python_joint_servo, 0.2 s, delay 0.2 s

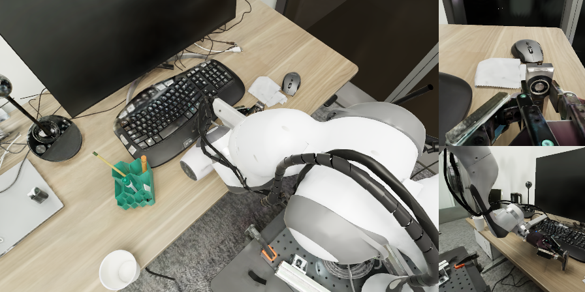R joints 22 54 -14 -100 -75 111 -31, 625 -135 67, 17 -95 -25, -98 -18 2, 28. Camera 309 311 857, 34 -30 -89, -64 -77 1
arm.servo_j([0.381, 0.948, -0.247, -1.744, -1.304, 1.941, -0.538])
arm.gripper.move(0.028)

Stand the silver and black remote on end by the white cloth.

arm.servo_j([0.380, 1.026, -0.249, -1.672, -1.309, 1.934, -0.519])
arm.gripper.move(0.000)
